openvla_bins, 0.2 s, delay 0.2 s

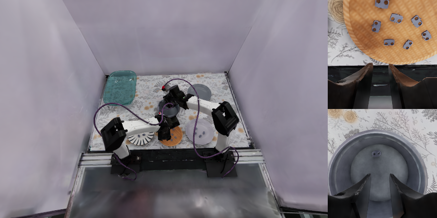R 32 -39 1002, -49 -7 87, 73 -58 36, 29. L 6 201 909, 5 36 93, 100 -6 -3, 26. Camera 941, -2 -51 -86

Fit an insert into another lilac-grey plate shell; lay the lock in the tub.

144 129 120 126 136 142 80 130 127 132 127 127 129 73
